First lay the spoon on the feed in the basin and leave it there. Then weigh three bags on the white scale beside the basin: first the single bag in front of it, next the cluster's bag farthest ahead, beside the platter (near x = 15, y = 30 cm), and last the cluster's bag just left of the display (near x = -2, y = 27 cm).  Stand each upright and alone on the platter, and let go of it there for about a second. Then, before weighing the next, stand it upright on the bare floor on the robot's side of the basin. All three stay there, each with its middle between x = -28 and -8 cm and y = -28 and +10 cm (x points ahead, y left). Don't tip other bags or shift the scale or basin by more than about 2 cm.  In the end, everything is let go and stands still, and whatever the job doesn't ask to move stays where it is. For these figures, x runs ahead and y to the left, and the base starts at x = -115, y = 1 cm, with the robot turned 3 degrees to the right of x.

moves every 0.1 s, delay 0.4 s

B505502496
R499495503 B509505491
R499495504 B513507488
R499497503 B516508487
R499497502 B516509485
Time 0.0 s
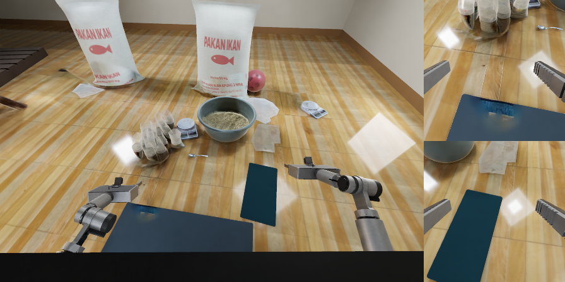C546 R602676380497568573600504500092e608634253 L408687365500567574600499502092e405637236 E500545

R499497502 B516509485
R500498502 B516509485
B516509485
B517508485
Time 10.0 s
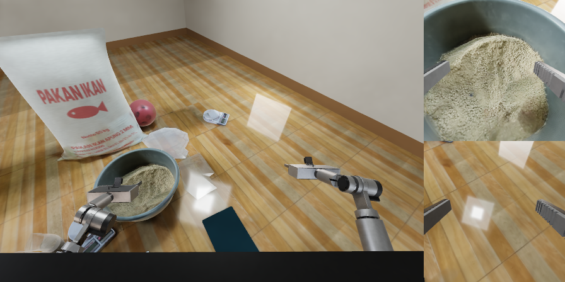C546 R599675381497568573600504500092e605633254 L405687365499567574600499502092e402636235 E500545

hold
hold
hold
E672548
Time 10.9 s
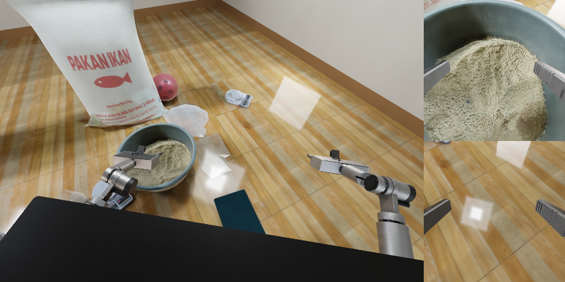C552 R621676359509568572599504483092e606634233 L428687376512567573599499485092e403636249 E512551

hold
L494501491498501503500
L489501481496502506500
L481502467494504509500
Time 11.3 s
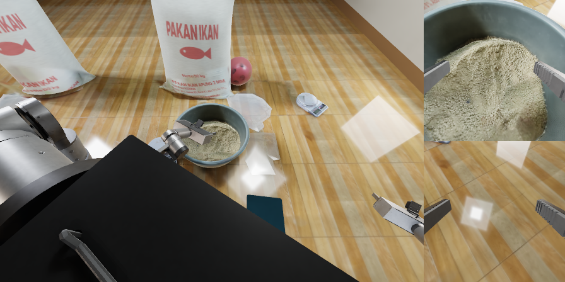C556 R662678299539568561582504443092e594635192 L493689396542567562583499445092e417638292 E534554

L474503455492505513500
L469504448490506515500
L468503445490506516500
L466504444489506516500
L467503445489506516500
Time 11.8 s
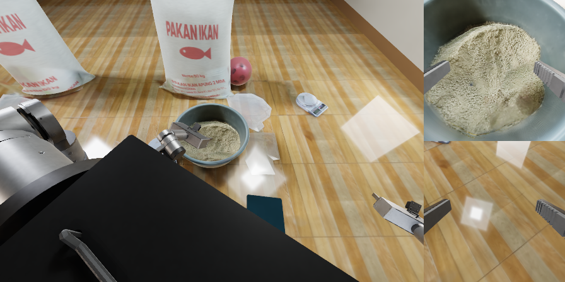C556 R662678299539568561582504443092e594635192 L487690385536575555581504441092e413638289 E534554

L467503445490506516500
L467503445490506516500
L472502452491505514500
L476501460492504511500
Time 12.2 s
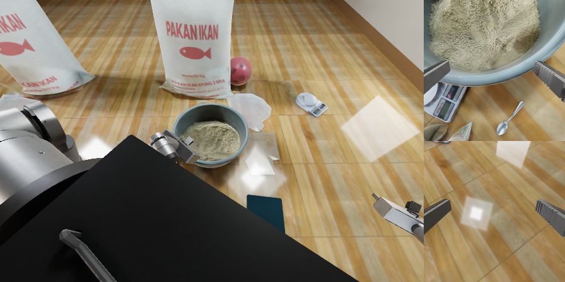C556 R662678299539568561582504443092e594635192 L473691361521590538573512432092e407637284 E534554

L484501473495503508500
L491501485497502505500
L496501494
hold
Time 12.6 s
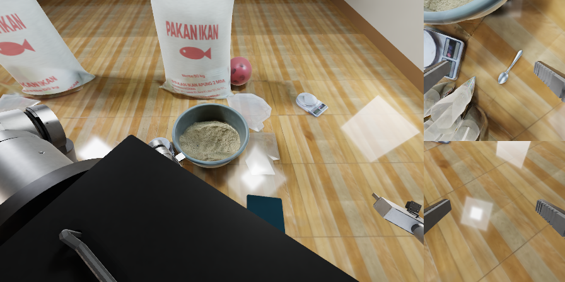C556 R662678299539568561582504443092e594635192 L461692342504597525564517425092e406637280 E534554

hold
hold
R500507500e500507500 L500507500e499507499
R499514500e500514500 L500514499e499514499
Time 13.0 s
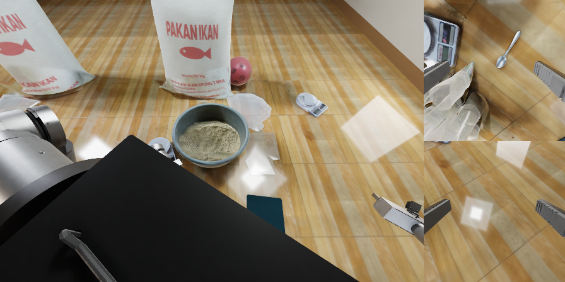C556 R662678299539568561582504443092e594635192 L456692334496598520560518422092e405637279 E534554

R499512500e500512500 L500511500e499511499
R500506500e500506500 L500505500e499506499
R501503500e500504500 L500503500e499503499
R500503500e500505500 L500503500e499504500
R500502500e500506500 L500503500e500506500
